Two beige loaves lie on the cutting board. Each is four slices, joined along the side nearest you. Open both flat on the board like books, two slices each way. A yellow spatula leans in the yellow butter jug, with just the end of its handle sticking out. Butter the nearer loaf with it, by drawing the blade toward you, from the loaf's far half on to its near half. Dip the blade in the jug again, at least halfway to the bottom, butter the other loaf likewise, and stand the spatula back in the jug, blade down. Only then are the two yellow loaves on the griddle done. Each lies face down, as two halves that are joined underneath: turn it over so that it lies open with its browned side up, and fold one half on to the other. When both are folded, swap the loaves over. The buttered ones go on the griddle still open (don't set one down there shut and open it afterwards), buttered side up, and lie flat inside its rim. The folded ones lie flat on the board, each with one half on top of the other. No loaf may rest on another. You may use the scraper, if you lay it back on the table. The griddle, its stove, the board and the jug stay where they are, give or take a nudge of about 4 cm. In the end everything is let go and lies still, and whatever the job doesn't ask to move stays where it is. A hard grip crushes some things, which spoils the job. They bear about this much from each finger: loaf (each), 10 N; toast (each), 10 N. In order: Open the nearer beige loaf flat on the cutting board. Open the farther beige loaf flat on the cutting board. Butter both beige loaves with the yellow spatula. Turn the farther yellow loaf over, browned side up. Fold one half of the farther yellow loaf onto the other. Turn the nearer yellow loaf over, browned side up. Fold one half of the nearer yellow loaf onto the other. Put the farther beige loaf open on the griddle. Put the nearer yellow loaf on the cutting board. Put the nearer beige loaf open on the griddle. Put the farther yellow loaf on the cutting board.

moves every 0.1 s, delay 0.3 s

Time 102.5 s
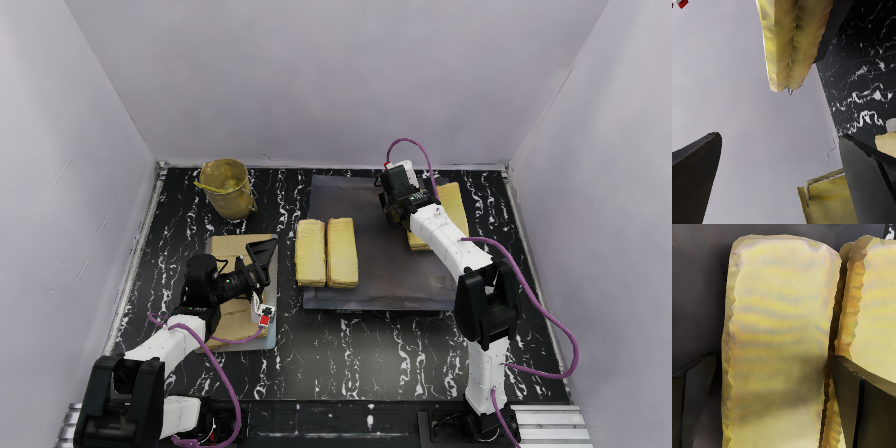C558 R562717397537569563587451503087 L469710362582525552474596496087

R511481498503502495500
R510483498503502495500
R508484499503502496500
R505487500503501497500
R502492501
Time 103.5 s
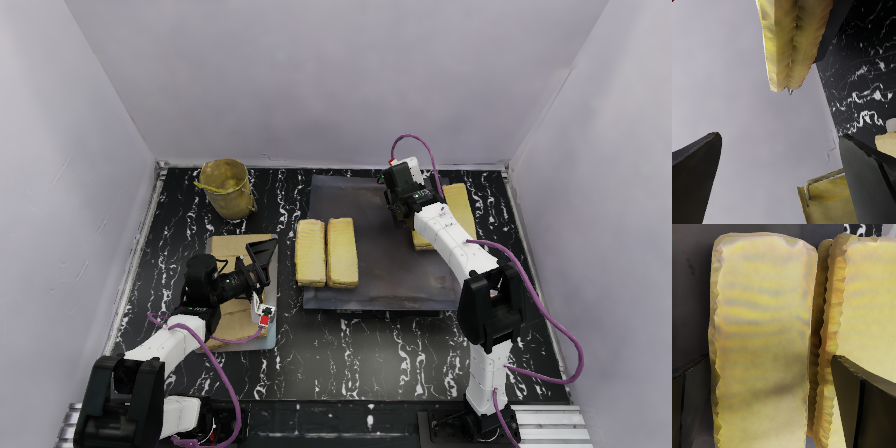C558 R565712396542566562584446499087 L469710362582525552474596496087

R497502502
R497502502
R497502502
R497502501
R498502501
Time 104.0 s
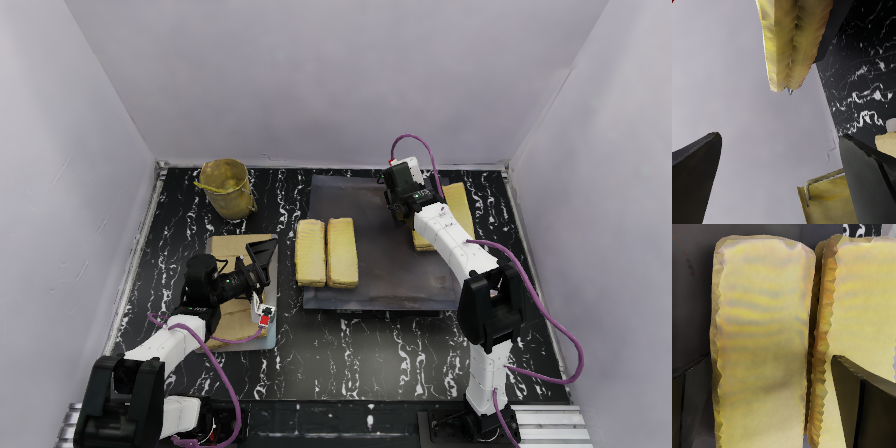C558 R565711396542565563584446499087 L469710362582525552474596496087

R498502500
R498502500
R498502500
R495501500
R492499500499499502500
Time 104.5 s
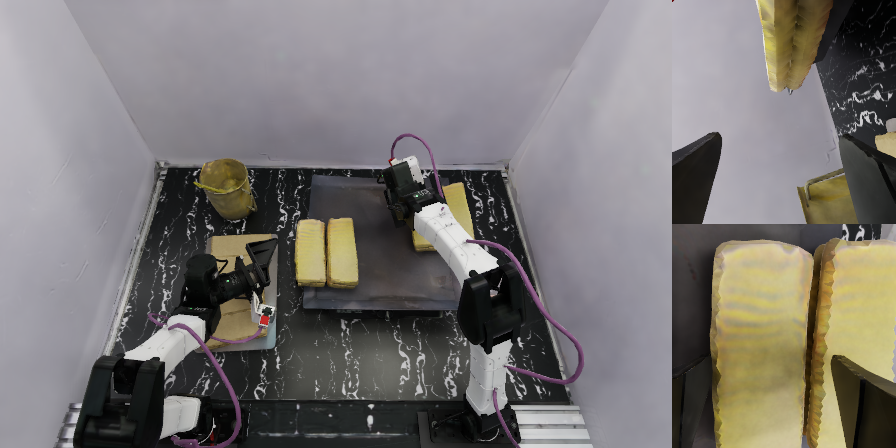C558 R565711396542565563584446499087 L469710362582525552474596496087

R491491500499499507500
R490484499499499511500
R495476498498499519500
R503473495497500525500
R505480492496500521500
R502488491496500515500
R492499490495498509500
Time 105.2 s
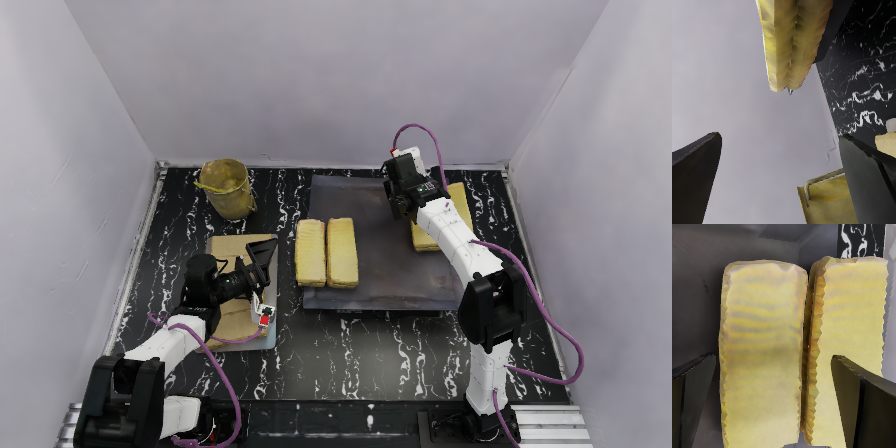C558 R564704399534568566590457498087 L469710362582525552474596496087

R487508491494497506500
R488510492495497504500
R489509494496497504500
R491507495497498503500
R493506496497499502500
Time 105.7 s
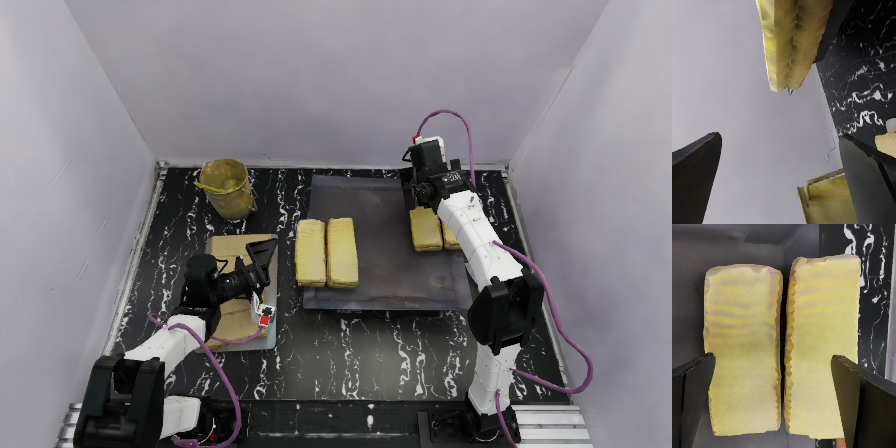C558 R568699398528571565594467496087 L469710362582525552474596496087

R496505497
R498503499
hold
R501501502
R501501502
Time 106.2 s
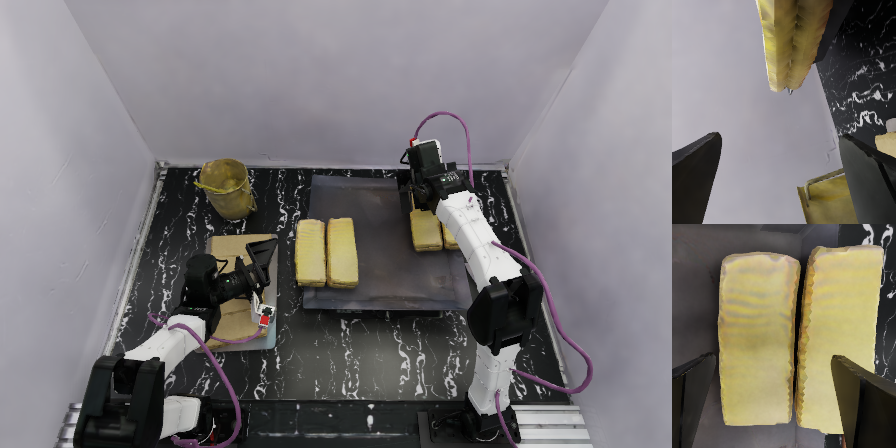C558 R565700396524574563595470499087 L469710362582525552474596496087

R501501502
R501501502
R501501502
R501501502
R501502502
R501502501
R501502501
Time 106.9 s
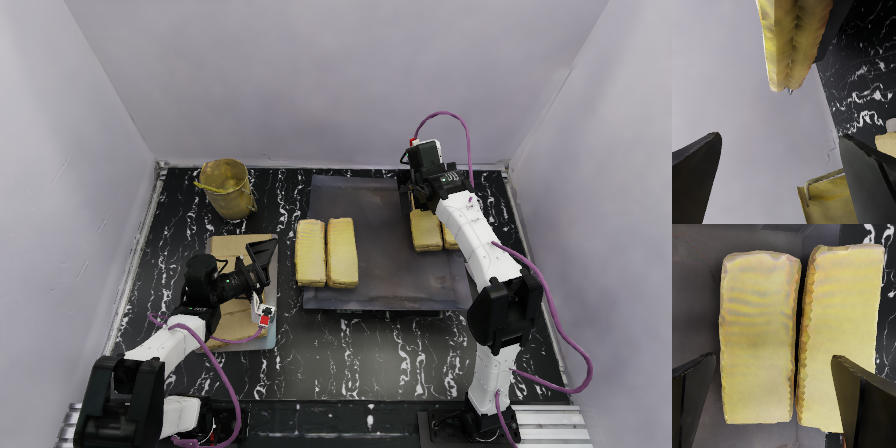C558 R565700396524574563595470498087 L469710362582525552474596496087

hold
hold
hold
R503498500501500502500
R506497500501500505500
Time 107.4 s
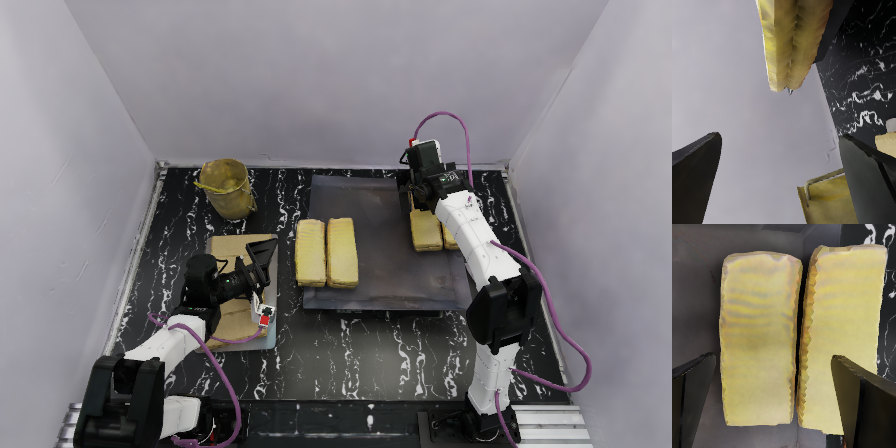C558 R565701396524574563595470499087 L469710362582525552474596496087

R511495499501500512500
R515492498501499518500
R521488496501500524500
R522483494501500528500
R517478493503499531500
R512478492503497532500
R510480491503497532500
R509482491502496532500
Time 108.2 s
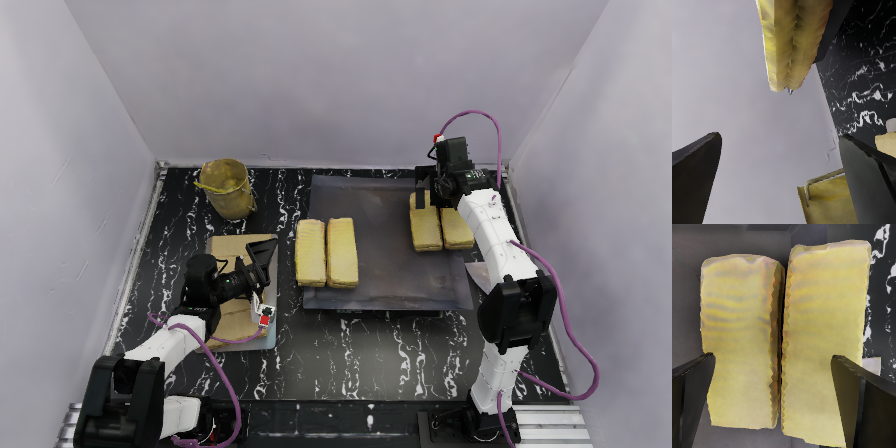C558 R575699397509578562600492495087 L469710362582525552474596496087

R510485491503497532500
R511486491505497532500
R513488491507498532500
R515488492510498532500
R517487494512499531500
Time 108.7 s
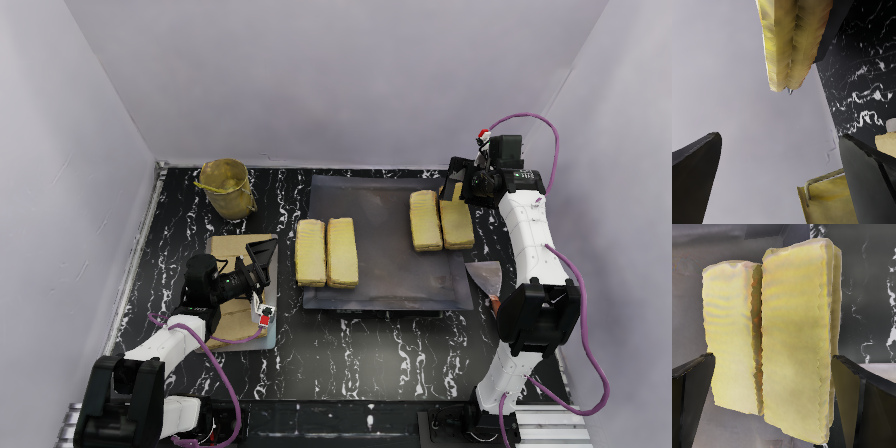C558 R584697396485576563596525492087 L469710362582525552474596496087

R518486495514499531500
R515489496515500530500
R512492496515499530500
R505501496514499529500
R499504497514498527500
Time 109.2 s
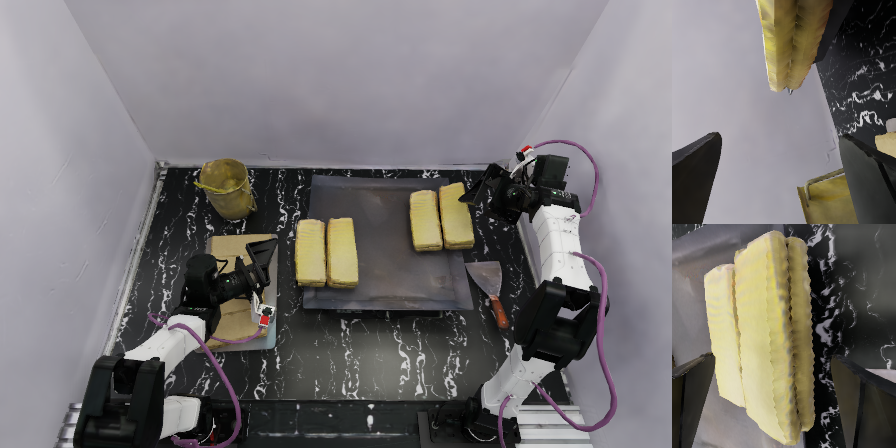C558 R596701394467564569582556487087 L469710362582525552474596496087

R495503498512498522500
R494500498511498519500
R496498499511498516500
R497502497509498514500
R499505495507498513500
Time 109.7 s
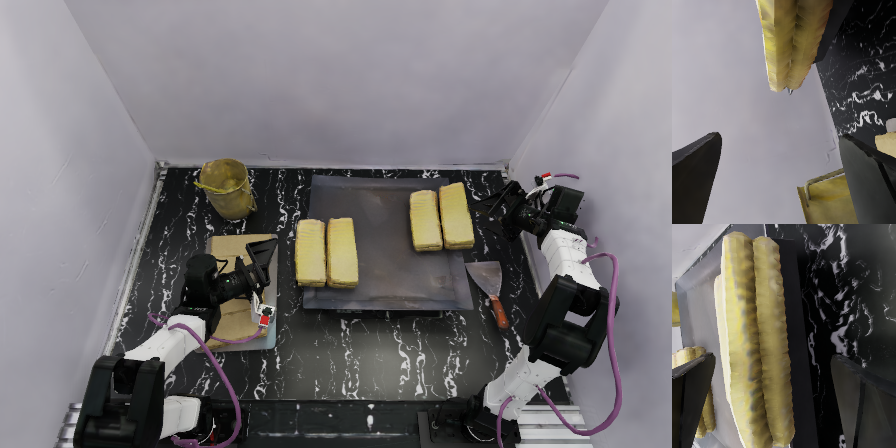C558 R599708393455547576562578488087 L469710362582525552474596496087

R499506496505497511500
R498505495504497509500
R498506494503497509500
R498507492503497509500
R498509491503497509500
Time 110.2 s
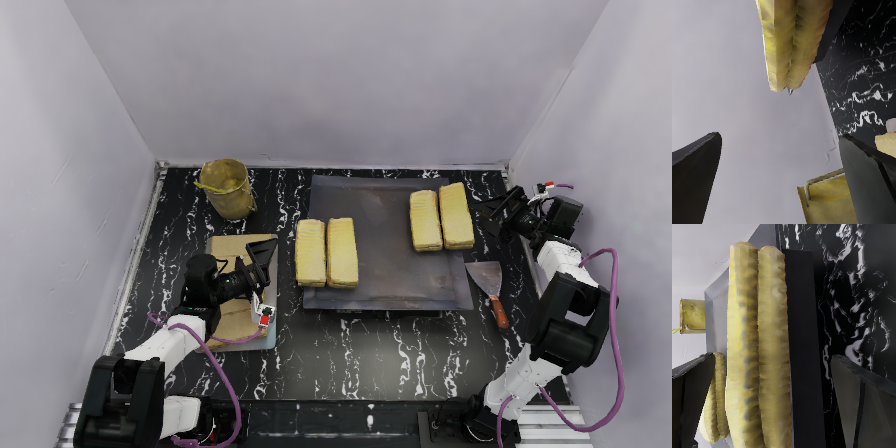C558 R600710394452536580552585493087 L469710362582525552474596496087

R499509491502497508500
R498506491502497506500
R498502492502496504500
R497501491501496503500
R497502490501496503500
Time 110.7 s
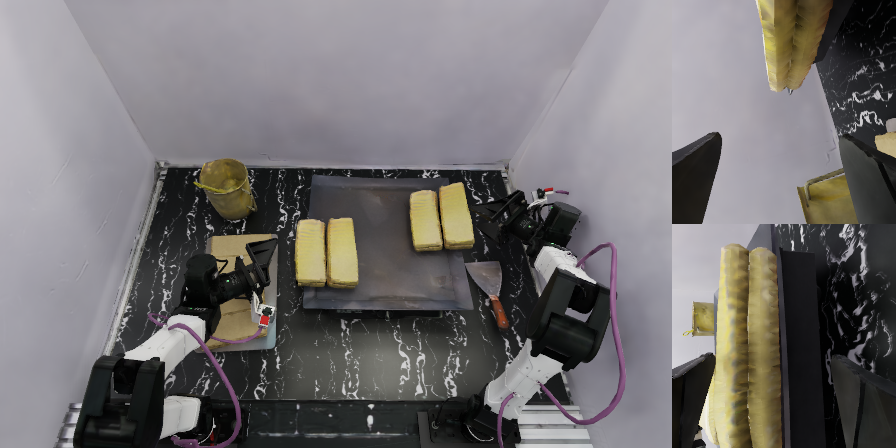C558 R600713394451532581547588494087 L469710362582525552474596496087

R497502490500497503500
R498503491500497503500
R498501494
R498498497
R499499499
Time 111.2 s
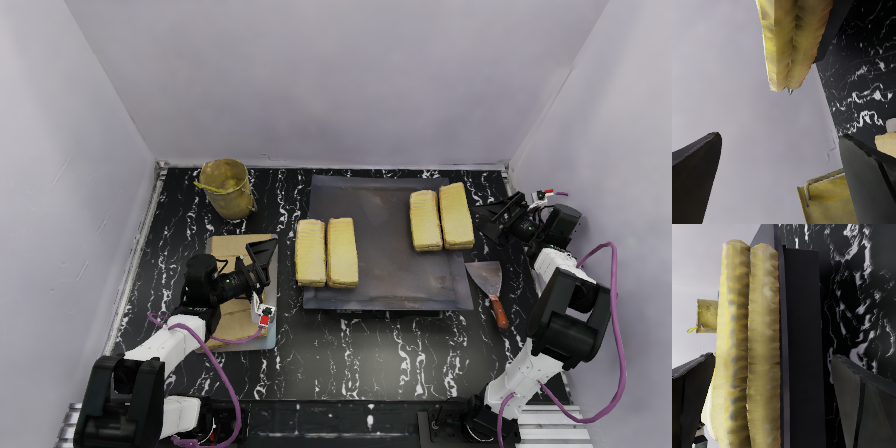C558 R599714393449530580545589495087 L469710362582525552474596496087

hold
hold
hold
R493499502500500505500
R487498503499500510500
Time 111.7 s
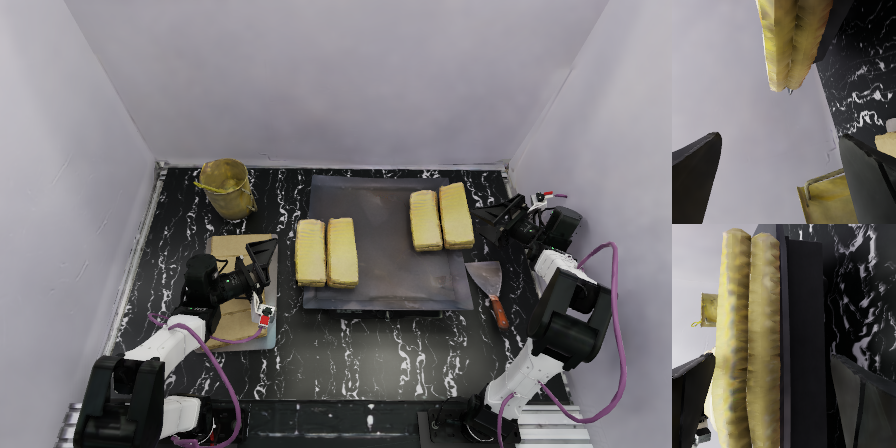C558 R599713392447529580544590497087 L469710362582525552474596496087

R482497504499499513500
R484497505500499511500
R484497506500498510495
R483497505500498509495
R484497505500498509500
R484498505500498509500
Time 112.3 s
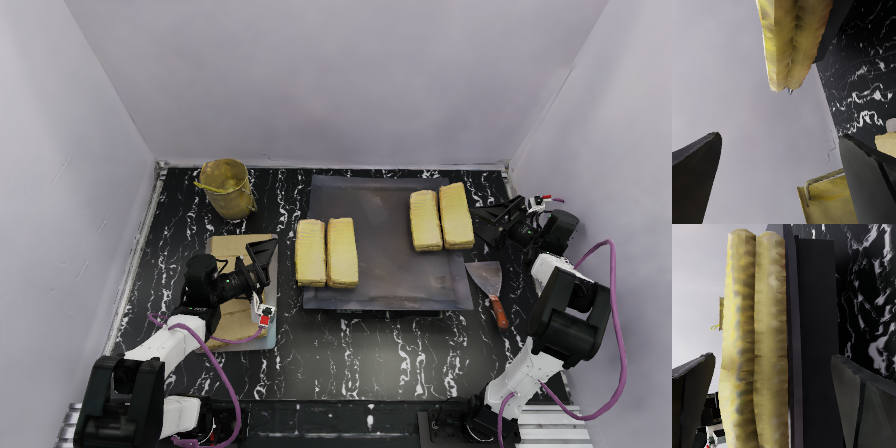C558 R597713392445524580534594495087 L469710362582525552474596496087

R486499505500498507500
R487499504500498506500
R487498504500499506500
R489499503500499504495
R490501503500499503495
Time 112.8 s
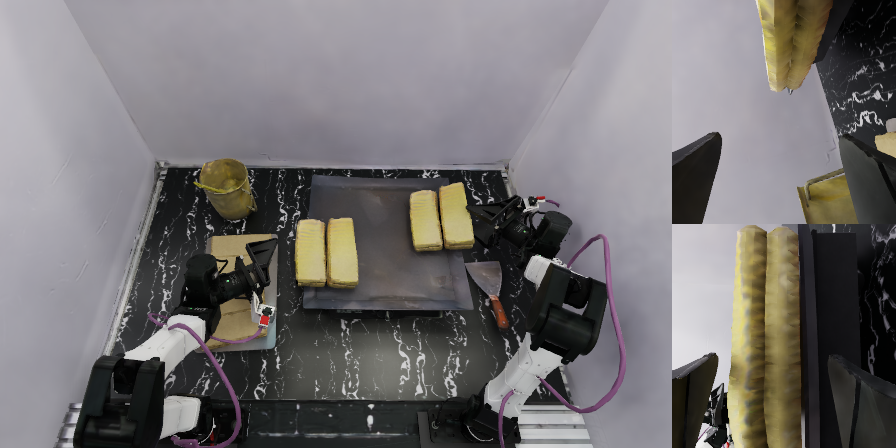C558 R593712393442518580524597496083 L469710362582525552474596496087

R493502503500499502494
R494503503500499501494
R494503503500499500494
R494503502499499500494
R494503502499499500494
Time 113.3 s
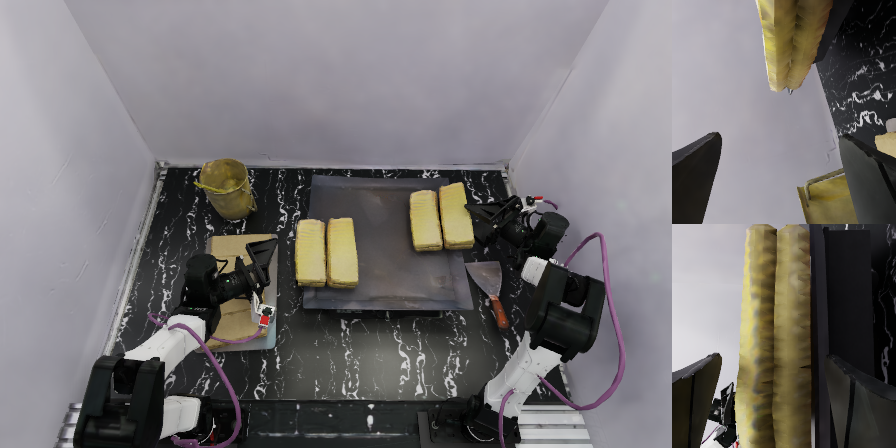C558 R592711394441515580520598497076 L469710362582525552474596496087

R497502502500500500494
R499502502500501500494
R501501501500501500494
R502499501500501500494
R502499501500501500494
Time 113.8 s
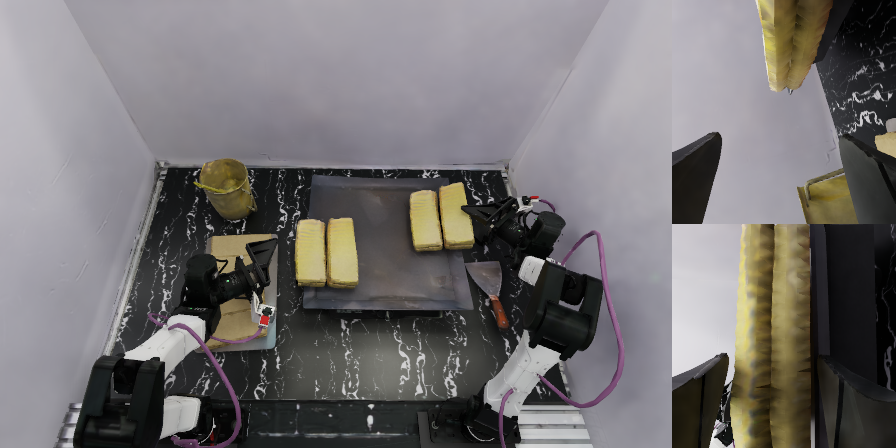C558 R590712394440515578520598496065 L469710362582525552474596496087

R501499501500501500494
R501499501500501499494
R501499501500501499494
R501500501500501499494
R501500500500500500494
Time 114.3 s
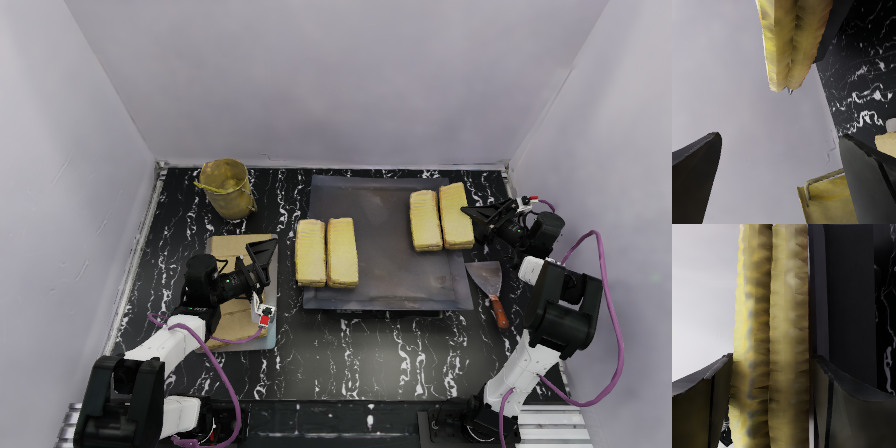C558 R590712394440515579520598497055 L469710362582525552474596496087

R501500500499500500494
R501500500499500500494
R501500500500500500495
R501501500499500500507
hold
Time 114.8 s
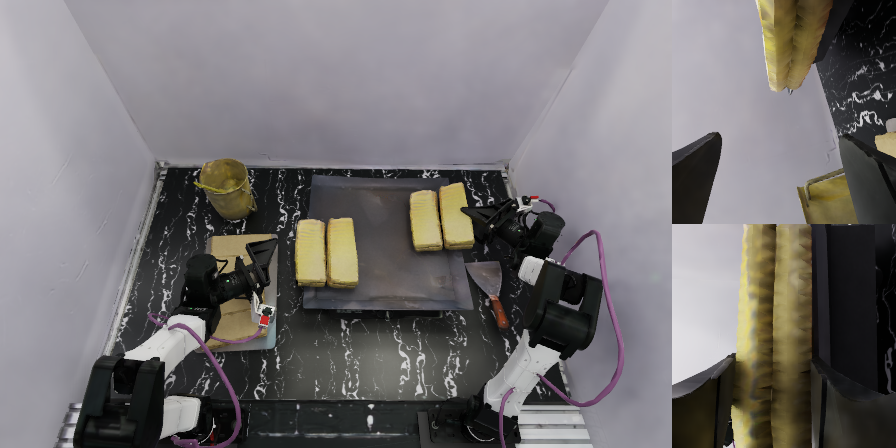C558 R590711394440514579520598497050 L469710362582525552474596496087

hold
hold
hold
R498498500500500497500
R497495500500500494500
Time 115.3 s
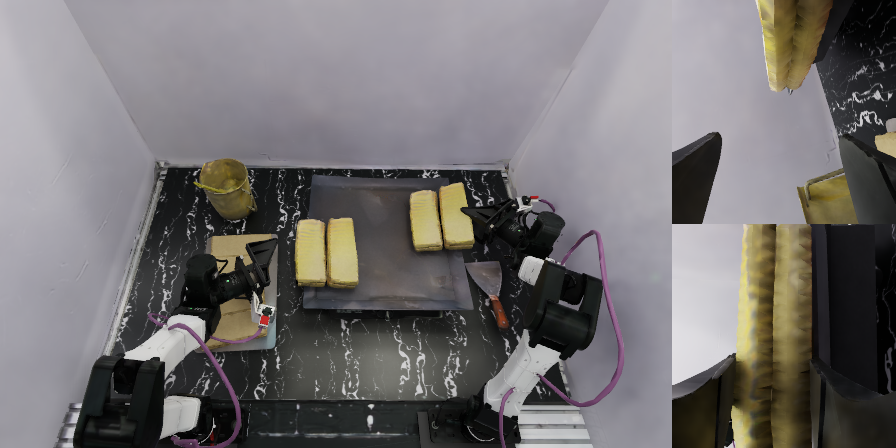C558 R590712394440515579520598497049 L469710362582525552474596496087

R493488500500500487500
R489482500500500480500
R485475501501500474500
R483472501502499471500
R483473501503499469500
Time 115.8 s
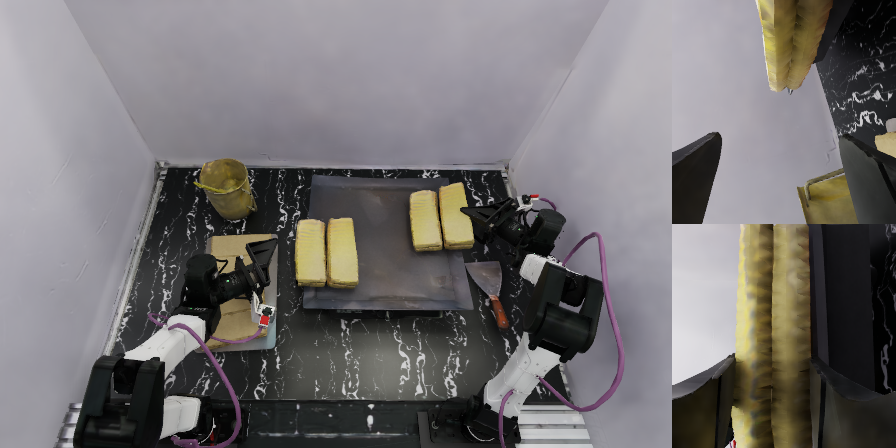C558 R589711394441521578526596494050 L469710362582525552474596496087

R484474501502499469500
R485476501502499469500
R486476500502499468500
R487477500502499468500
R488477500502499468500
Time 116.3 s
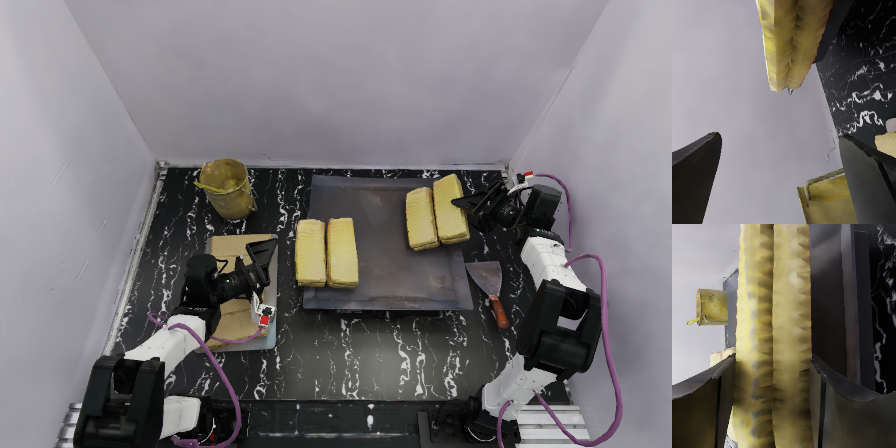C558 R582701395450540577557582494050 L469710362582525552474596496087

R490477500502500468500
R491476500502501468500
R493477501503501467500
R495478502503502467500
R498480503504502467500
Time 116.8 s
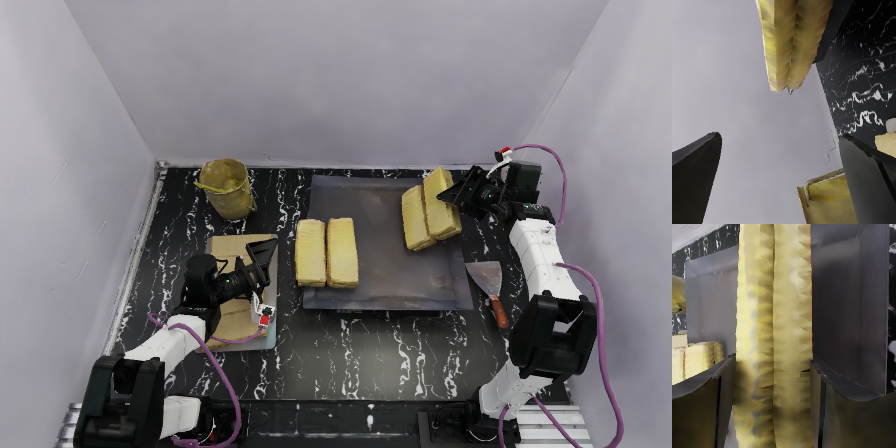C558 R573695395463557573582558496050 L469710362582525552474596496087

R498481506504503468500
R496483510505502470500
R494484512505502471500
R495486513506502471500
R499487513507503470500
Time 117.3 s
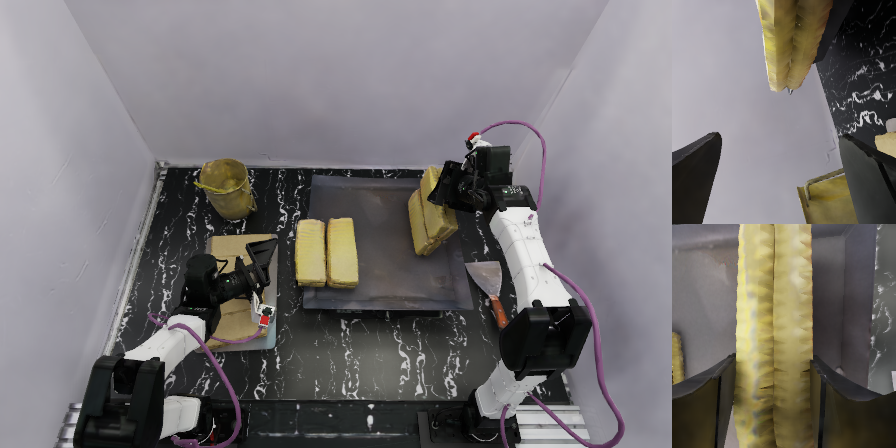C558 R568691392483569570597526498050 L469710362582525552474596496087

R501490513508504470500
R503492513509504470500
R504493514509505470500
R505496515509505469500
R506503516509505469500
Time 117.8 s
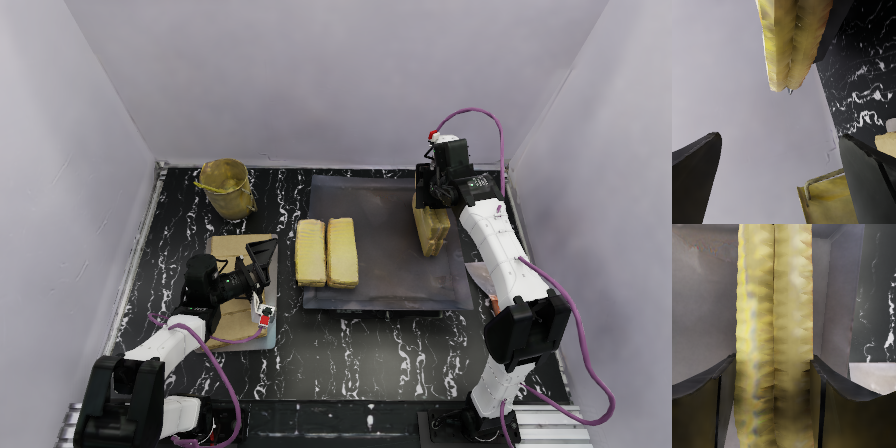C558 R562691392506573569599488504050 L469710362582525552474596496087

R507510515508506468500
R511512515508507473500
R512513513507508477500
R514511512506508484538
R517509511505508489538
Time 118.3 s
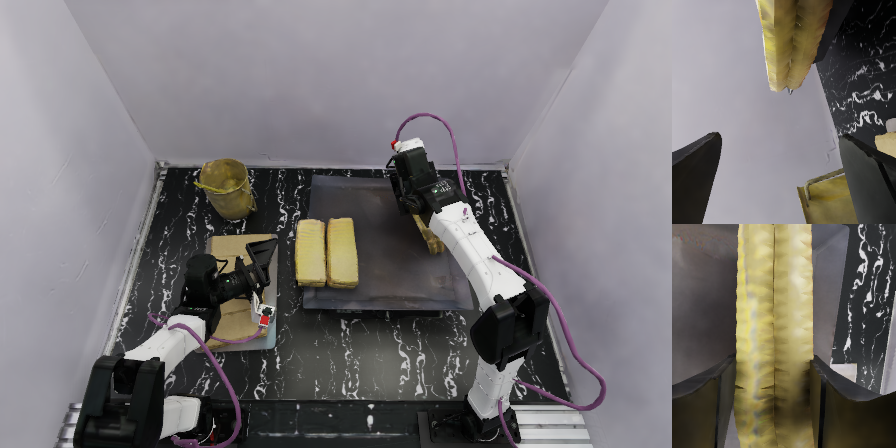C558 R556693392522566572592461508050 L469710362582525552474596496087

R514508510504507494529
R509501510506506498500
R507498510507505500500
R507499510506505500500
R505500510506504501500
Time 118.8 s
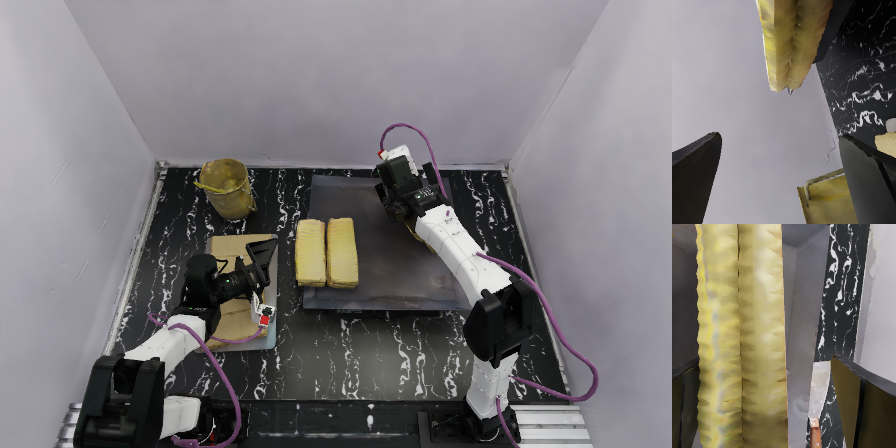C558 R558696393534561572584446507087 L469710362582525552474596496087

R502503508504504502500
R498507506503503503500
R491518503500503505500
R485527502498503507500
R481534500496503508500
